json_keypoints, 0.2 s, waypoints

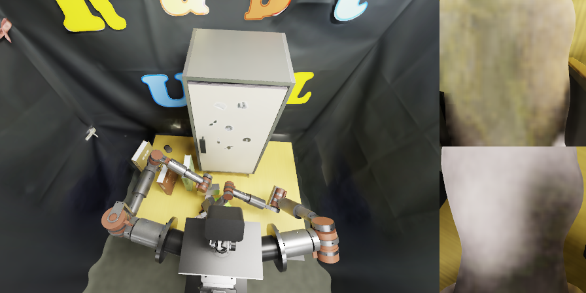R 134 111 126, -29 49 -82, 87 50 -1, 72. L 290 95 87, -9 1 -100, 11 -99 -2, 38. Camera -87 17 1396, 51 2 -86, 6 -100 2
{"right": {"points": [169.2, 51.4, 224.4, 94.3, 87.5, 126.4, 174.0, 133.6, 125.7]}, "left": {"points": [300.8, 94.0, 206.4, 293.8, 66.0, 86.4, 287.2, 123.4, 87.3]}}

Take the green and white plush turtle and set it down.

{"right": {"points": [169.3, 51.1, 224.3, 94.5, 87.3, 126.3, 174.0, 133.4, 125.6]}, "left": {"points": [300.8, 93.8, 192.5, 292.0, 71.3, 72.7, 287.1, 117.6, 73.4]}}
